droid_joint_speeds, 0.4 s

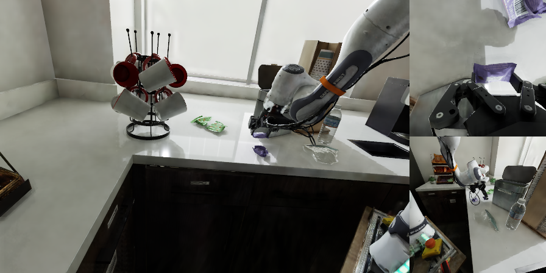R joints -3 10 -15 -137 -44 167 69, 561 -163 38, 32 -29 -90, 69 72 2, 71. Camera 164 656 389, 61 -68 -41, -70 -70 11

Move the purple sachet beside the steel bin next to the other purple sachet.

[0.03, -0.08, -0.01, -0.03, 0.02, -0.05, -0.03, 0.65]
